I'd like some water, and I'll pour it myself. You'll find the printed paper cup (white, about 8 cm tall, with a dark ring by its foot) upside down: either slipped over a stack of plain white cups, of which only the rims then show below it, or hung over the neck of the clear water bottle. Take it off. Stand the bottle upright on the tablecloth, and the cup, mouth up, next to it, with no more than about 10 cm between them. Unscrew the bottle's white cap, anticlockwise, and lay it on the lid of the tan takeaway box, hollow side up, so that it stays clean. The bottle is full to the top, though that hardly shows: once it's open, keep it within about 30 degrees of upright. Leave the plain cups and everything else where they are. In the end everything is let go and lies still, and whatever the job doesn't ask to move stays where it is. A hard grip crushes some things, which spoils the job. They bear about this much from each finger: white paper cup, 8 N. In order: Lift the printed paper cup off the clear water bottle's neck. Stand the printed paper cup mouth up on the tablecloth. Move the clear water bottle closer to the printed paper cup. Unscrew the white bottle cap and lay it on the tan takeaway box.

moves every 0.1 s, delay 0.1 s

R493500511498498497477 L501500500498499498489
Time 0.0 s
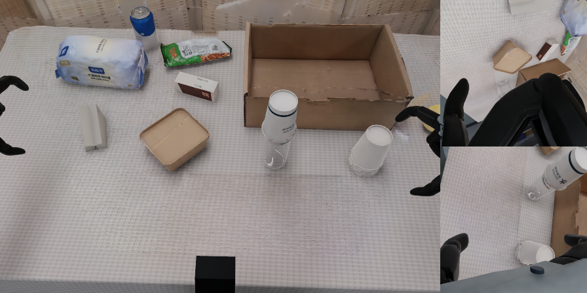C556 R569619321444579525493466594101e615545253 L409622348559573534498459591103e378547270

R487500523497496495477 L501500500497499495489
R480498529497495494491 L502499501495498492495
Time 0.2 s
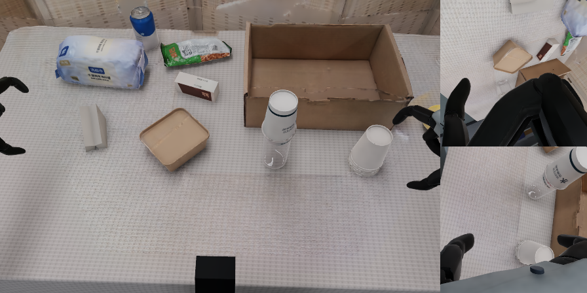C556 R568619324446581522490468594084e615544255 L410622348560573533497461592096e378546271

R479500529496495493500 L501500501494497492500
R477499529495495493500 L502499501494497491500
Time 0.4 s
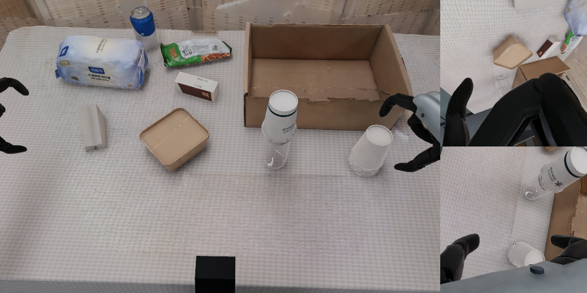C556 R563618332451585518484471594079e613541262 L410622348565570531492466594093e378543271

R485500519496497495500 L502500500496499494500
R482500516497496496500 L502500501496499494500
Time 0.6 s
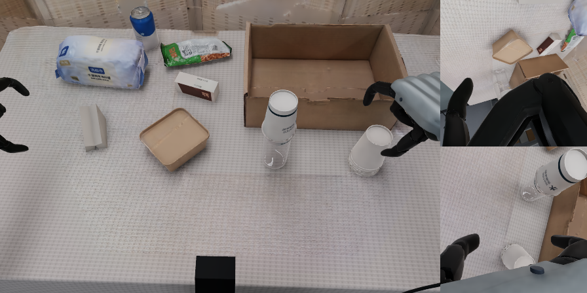C556 R559618337454587514480475595079e611539266 L410622348568567529489470595093e379541271

R477501519496495494500 L502500501495498492500
R470498523496494493500 L502499501494497491500
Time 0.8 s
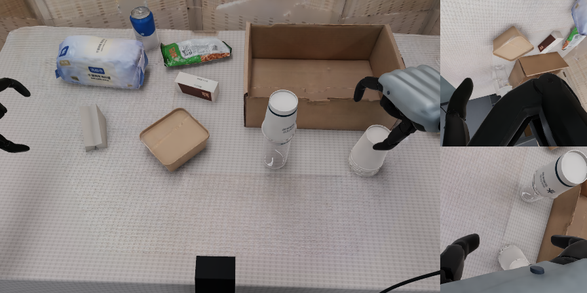C556 R557619340456589511477477595079e610538269 L410622348571565528487473595093e379540271

R481499515497497495500 L502499500496498494500
R480500512496497496500 L502499501496498494500
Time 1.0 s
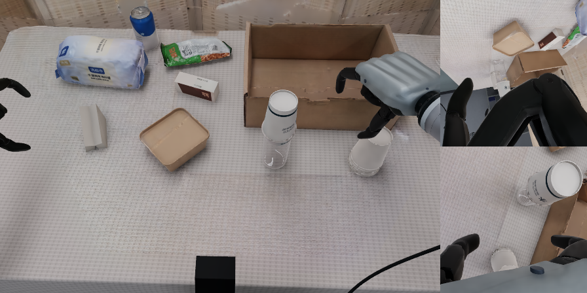C556 R550618345461592507472481594079e607535276 L411622348574562527483478596093e380538272

R474501515495496494500 L502500501494498491500
R466498518496494493500 L502500501494498491500
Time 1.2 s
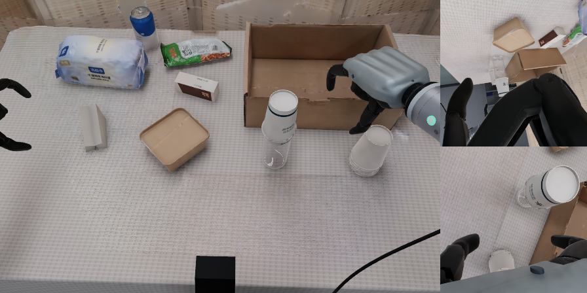C556 R546618348465594503468485594079e603533281 L411622348578557526480484597093e380536272

R477500512497497496500 L500500501496498495500
R477500511497497496500 L501500501496498495500
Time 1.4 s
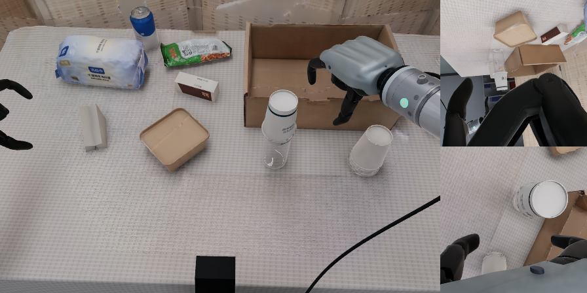C556 R541618350468595500466488593079e600531285 L411622348579555525478487597093e381535272

R476501513496496494500 L502499500495498493500
R474500512496496495500 L502500500495499493500
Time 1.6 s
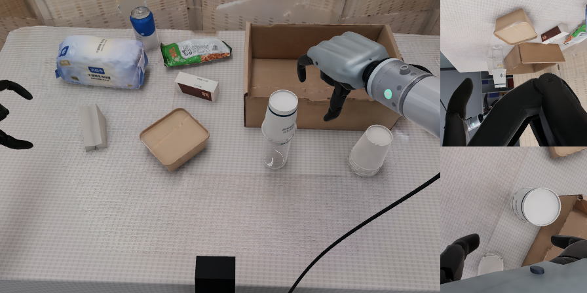C556 R537618353472596498463491593079e596530288 L412622348582552525476492597093e381534272

R481501509497497496500 L500500501496499495500
R485501507498498497500 L501500501497499496500
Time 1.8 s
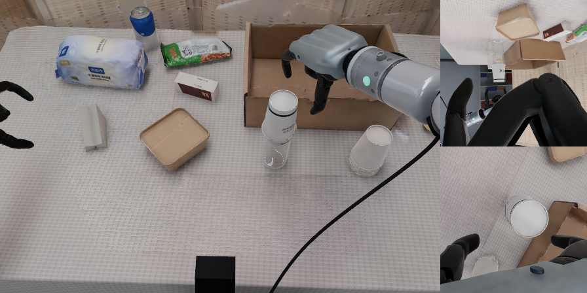C556 R531618356476597494460495591079e590527293 L412622348584549524474497597093e382532273

R488501506498498497500 L501499501498499497500
R490501504498499498500 L500499501498499498500
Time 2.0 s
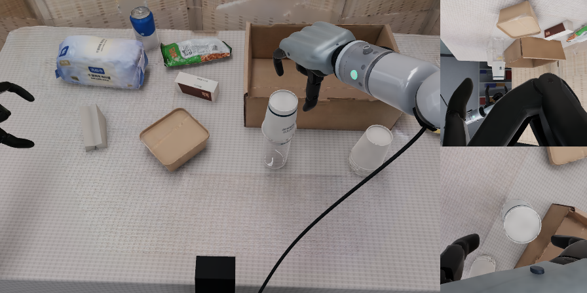C556 R529618357478597493459497591079e587526294 L412622347585547524473500596093e382531273

R492501504498499498500 L500499501499499498500
R493501503 L501499501499500498500
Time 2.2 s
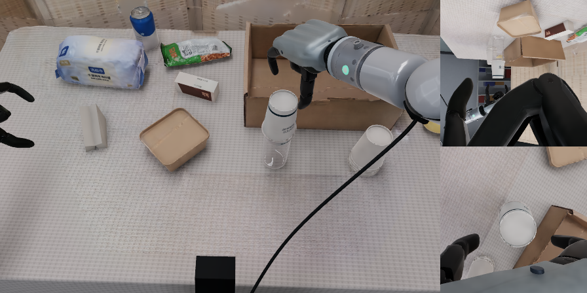C556 R527618358479597491458499591079e585525295 L412622348585546524473501596093e382531273

R494501503499499499500
R495501502 L500500501499500499500
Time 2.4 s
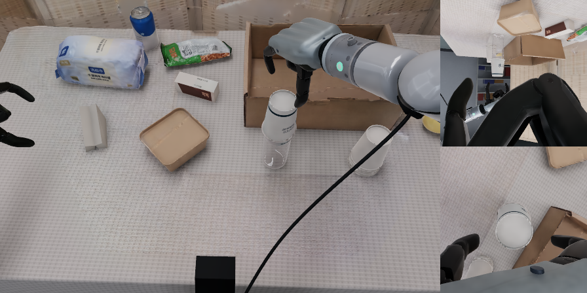C556 R526618359480597491457500590079e583525296 L412622348586545524473502596093e382531273

R495501503499499498500
R495501502 L501499501499500498500
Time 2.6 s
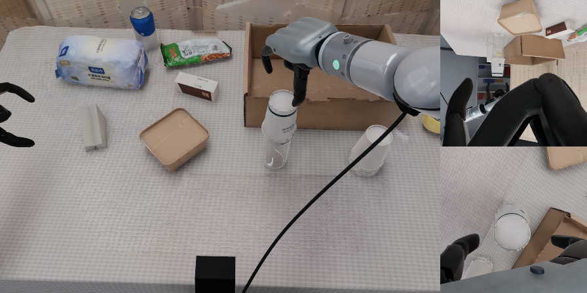C556 R525618359481598490457500590079e582525297 L412622348586545524472503596093e382531273

R496500501 L501500500
hold
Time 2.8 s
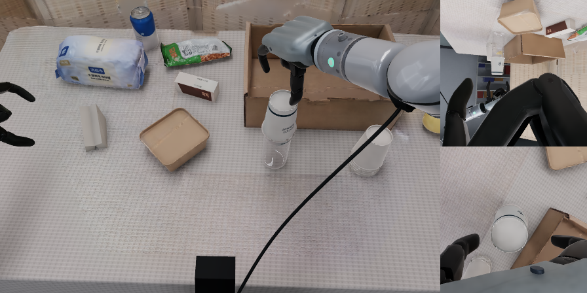C556 R524618360481598490457501590079e581524297 L412622348587544523472503596093e382531273

hold
hold
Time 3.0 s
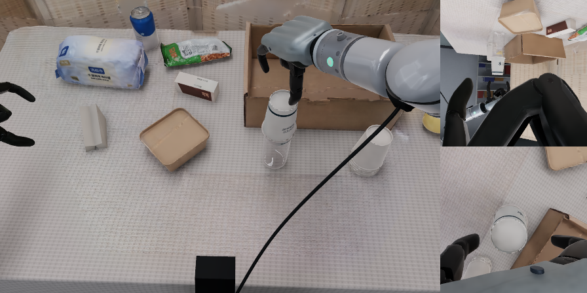C556 R524618360481598490457501590079e581524297 L412622348587544523472504596093e382530273

hold
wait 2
R501504500
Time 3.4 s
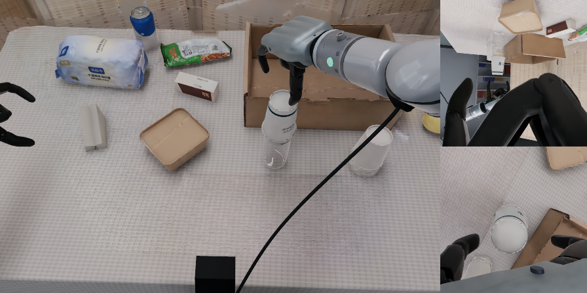C556 R524618360481598490457501590079e581524297 L412622348587544523472504596093e382530273

R502507499
R504514498
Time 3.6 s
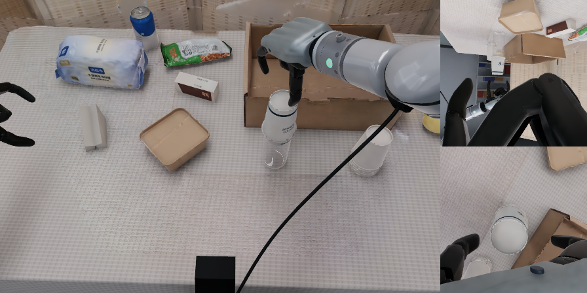C556 R524619359481598489456501590079e581526298 L412622348587544523472504596093e382530273

R504520498
R503514499
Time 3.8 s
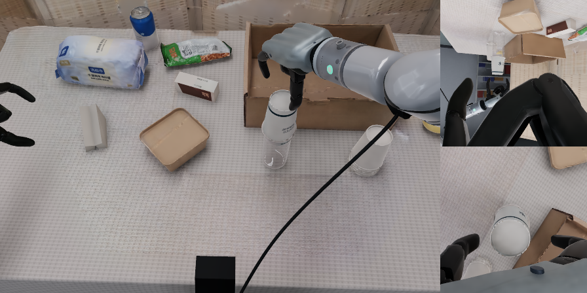C556 R525622359481598490457501590079e582528299 L412622348587544523472504596093e382530273

R503511500
R503512500
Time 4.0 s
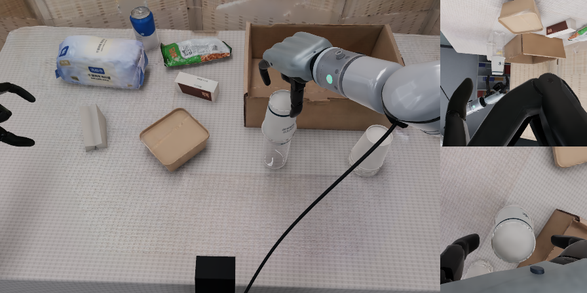C556 R525625359481598489457502590079e582530300 L412622348587543523472504596093e382530273

R503513498
R503508500501500500500
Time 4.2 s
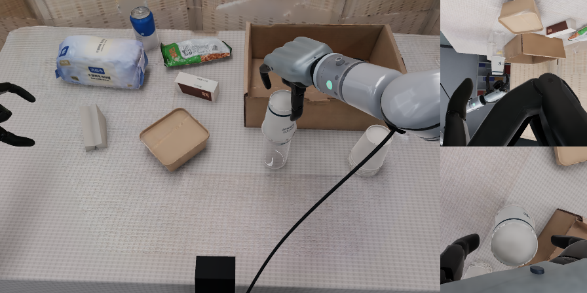C556 R526628358481598489456502590079e583533300 L413622348587543523472504596093e382530273

R502506501
R501503500
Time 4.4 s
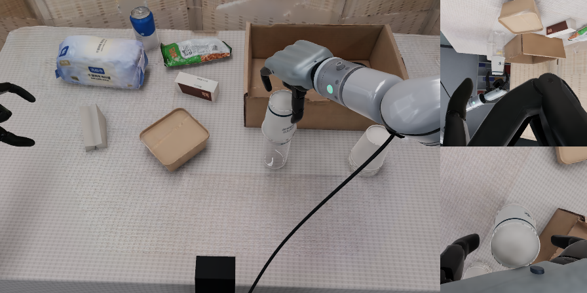C556 R526629358481598490456501590079e583534301 L413622348587543523472504596093e382530273

R501499500
R501497501501500500475
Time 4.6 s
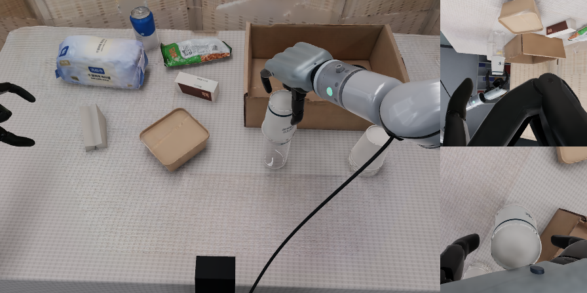C556 R526630358481598490456501590079e583535301 L413622348587543523472504596093e382530273

R501496501501500500475
R500496500500500500490
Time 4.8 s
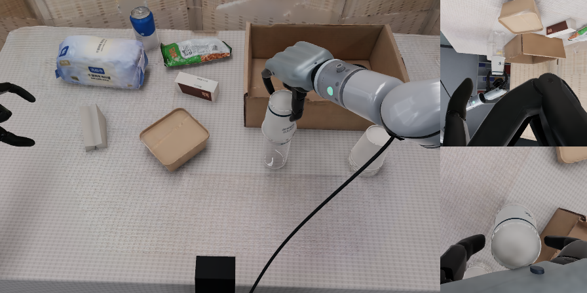C556 R527629358482598490456501590054e584535301 L413622348587543523472504596093e382530273

R500496500
R500496500
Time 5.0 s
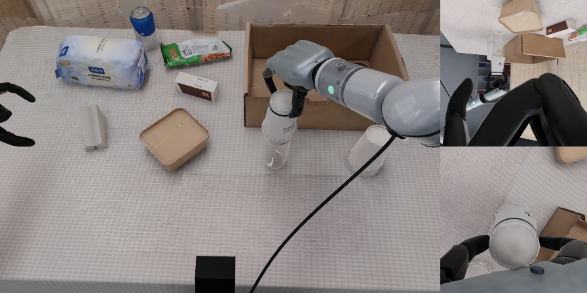C556 R527629358482598490456501590054e584534301 L413622348587543523472504596093e382530273

R500495500
R499494500
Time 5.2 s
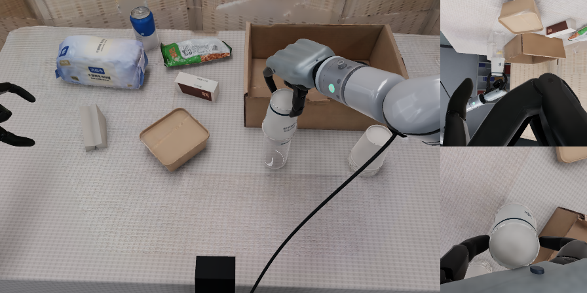C556 R527628358482598490456501590054e584533300 L413622348587543523472504596093e382530273

R499493500
R499495500
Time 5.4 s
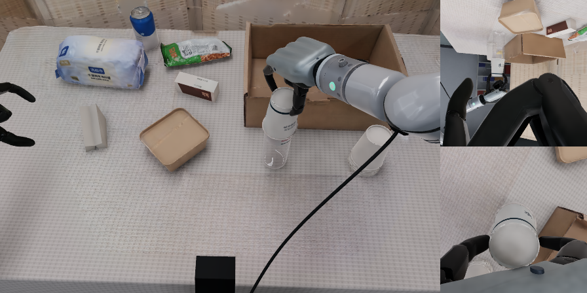C556 R527627358482598490456501590054e583532300 L413622348587543523472504596093e382530273

R499498500
hold
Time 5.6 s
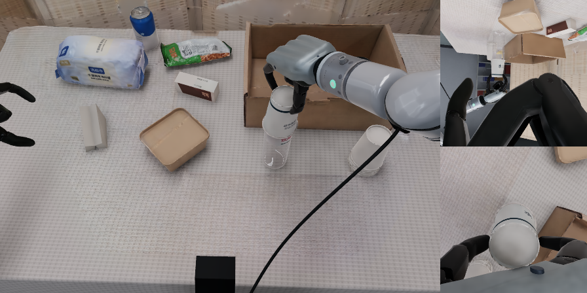C556 R527626358482598490456501590054e583532300 L413622348587543523472504596093e382530273

hold
R499492500 L505500500498499498500
R499484500 L509500499497498495500
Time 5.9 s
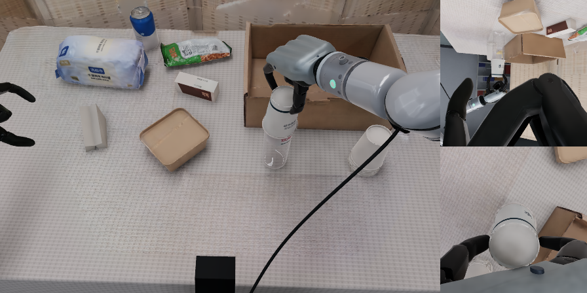C556 R527625358482598490456501590054e583530299 L413622348587543523472505596093e383530273

R500472501 L517499499495497491500
R500466500 L521499498492497489500
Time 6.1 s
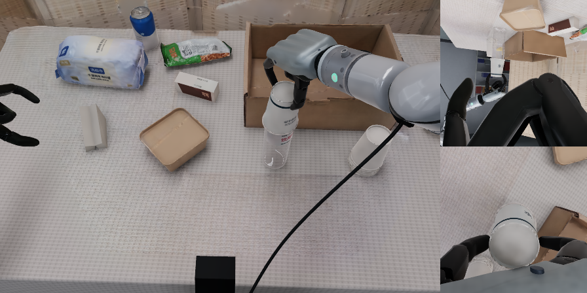C556 R527620358482598490456501590054e583526297 L416622347589538524470510595093e383530274

R499470500 L520499498493498490500
R498471500500500502500 L521499498493497490500
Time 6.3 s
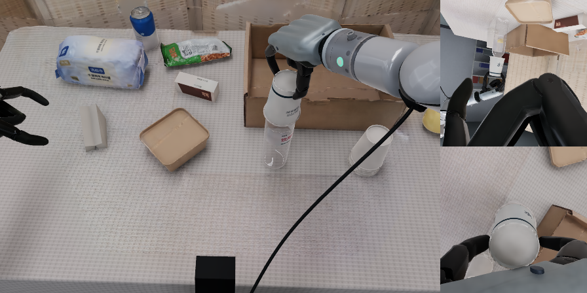C556 R527613359482598491456500590054e583521294 L420622347592533523470518594093e384529274

R498467500500500503500 L525500497491496487500
R499474502 L520499498494497490500
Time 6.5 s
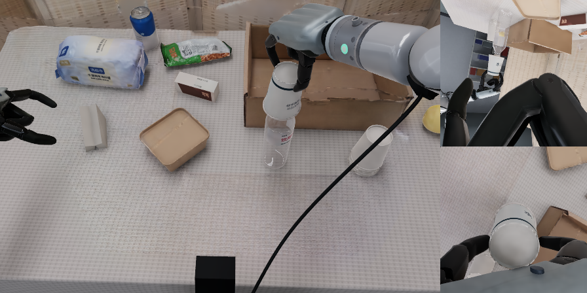C556 R526607359480597491457499590054e583517290 L425622346594525525469527591093e384528275

R495485503502501507500 L520500498493497490500
R492488506502503513500 L526500498491496486500
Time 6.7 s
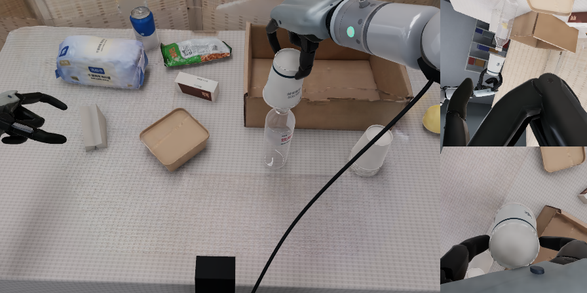C556 R525604359475597491457497590054e585516288 L429622346594520526468533589093e385528276

R491490508504503516500 L533500497489496484500
R490494508504503518500 L532500496489496484500
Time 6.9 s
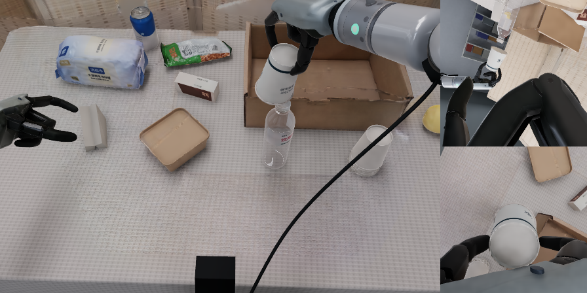C556 R523601361464593495460490591054e588520288 L435622345595512528470543585093e385528278

R491499504504504519500 L532500496489496484500
R492499503505504518500 L532501496490496484500
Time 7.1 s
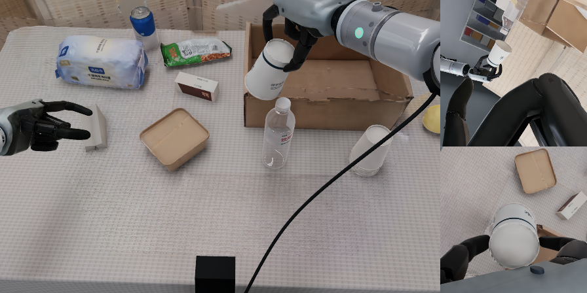C556 R521601362452587498465483592054e593527289 L441622344595503530473553580093e385529279

R492502498505504518500 L533500496490495484500
R493503495505504519500 L533500496489495484500
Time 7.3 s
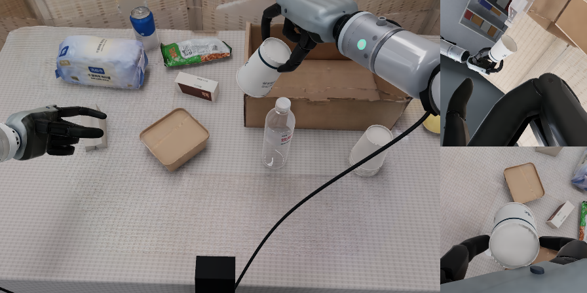C556 R520602362441581503470475592054e597536290 L448622344594495534476562575093e385531281

R494506490504504519500 L532500496489496484500
R496507489504504519500 L532500496489496484500
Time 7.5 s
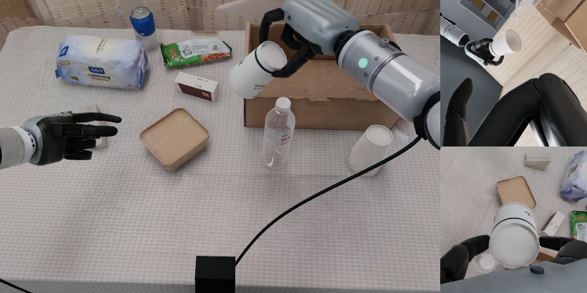C556 R519603360433574505475470592054e600544290 L452622343592489537480568570093e386532283

R496508488504504519500 L531501497489496484500
R497510487505504519500 L532501497490496483500
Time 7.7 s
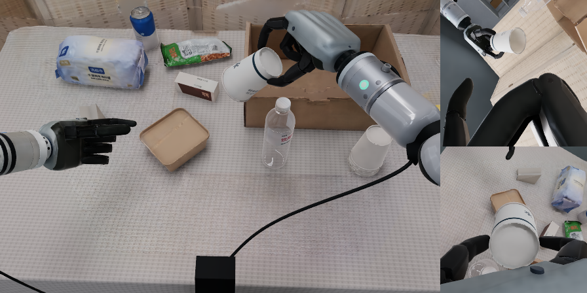C556 R517605358423563509482465592054e602555288 L459622342589482541486576564093e385535285

R496509487505504519500 L532501497490495483500
R496510487504504518500 L531500496489495484500
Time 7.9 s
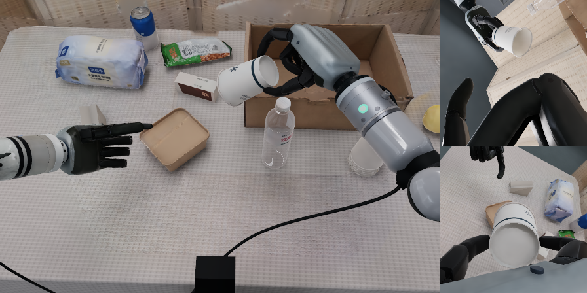C556 R516608355414549514492459591054e602570284 L467623341584473547495583556093e385541287

R496509487504504518500 L531500496489496484500
R496510486505504518500 L532500497489496484500
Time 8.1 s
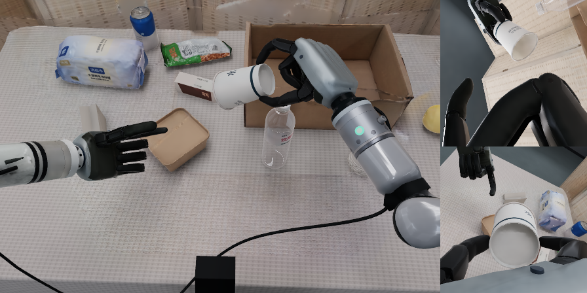C556 R515609352408536518500456590054e600580280 L473622341579468552503587549093e385546289

R496509486505504518500 L532501496489495484500
R496509486504504518500 L532500496490495483500
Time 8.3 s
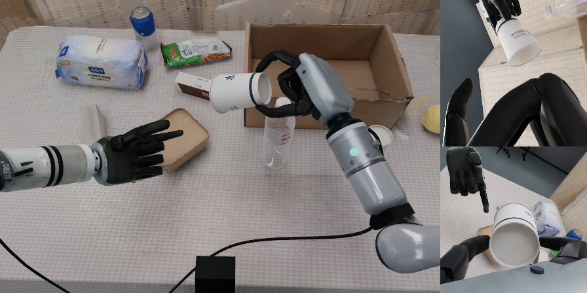C556 R514612349405523521509454588054e597589277 L479623340573464558512590542093e385552290

R497507489504504514500 L531499498490495484500
R498506492503503510500 L530500499490495485500
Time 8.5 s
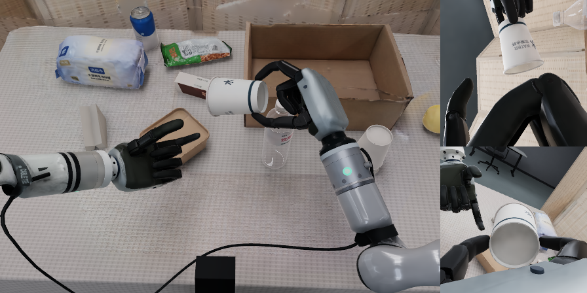C556 R513613347404511524516453587054e593596274 L486623339566460563521591536093e386558291

R500502496502501505500 L529496504492497488500
L526494509494498491500
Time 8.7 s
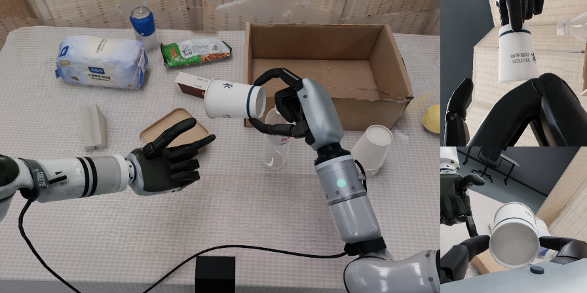C556 R513614346403507525519453586054e590598273 L492622339561459568528591530093e388563293

L516495508497499495500
L511495508
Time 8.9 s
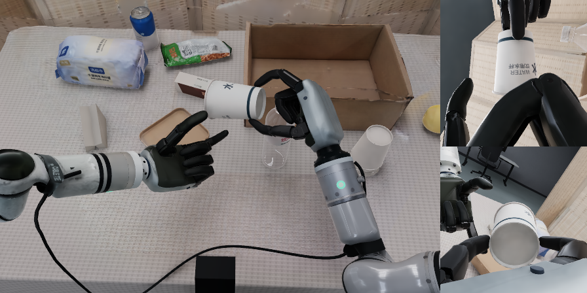C556 R513614346403507525519453586054e590599273 L496621341559458569532591528093e390565296

L509494511
L510492512
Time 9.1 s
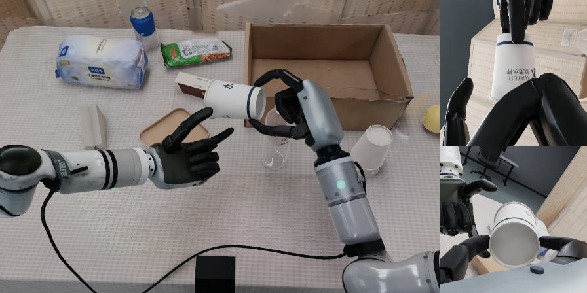C556 R513614346403507525519453586054e590599273 L498620343559458569532591527093e392564298

L507494511
L505496509
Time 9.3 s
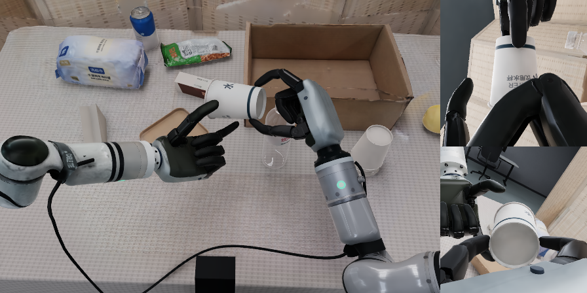C556 R513614346403507525519452586054e590599273 L500618344559458569532591528093e394563300

L503497507
L503497506
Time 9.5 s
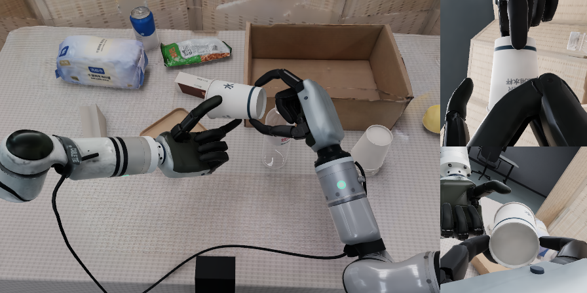C556 R513614346404507525519452586054e590599273 L500618346559458569532591528093e395562301

L503497506
L502497506
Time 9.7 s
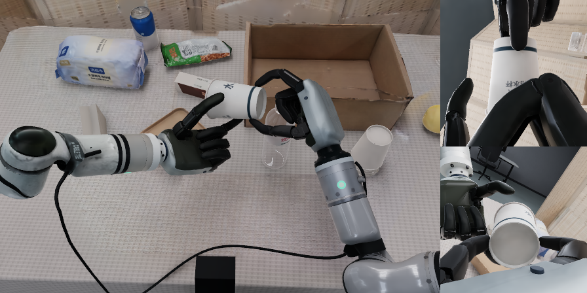C556 R513614346404507525519452586054e590599273 L501617347559458569532591528093e396561302

L502497506
L502497505
